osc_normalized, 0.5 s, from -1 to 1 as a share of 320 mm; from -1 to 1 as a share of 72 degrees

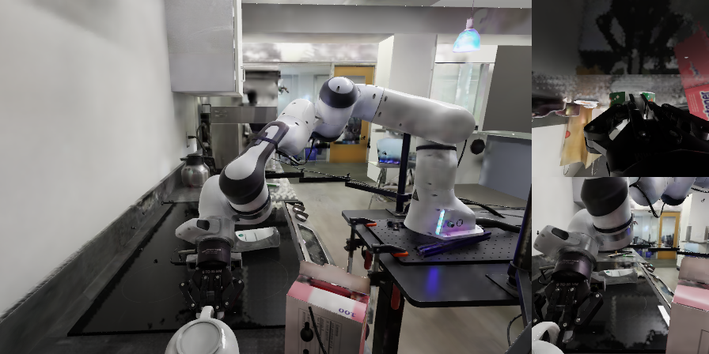R 651 382 35, -2 79 -61, -100 -2 1, 17. Camera 563 832 442, -4 -97 -24, -100 4 0

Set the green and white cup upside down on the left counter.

[0.001, 0.000, -0.003, 0.000, 0.000, 0.000, 1.00]
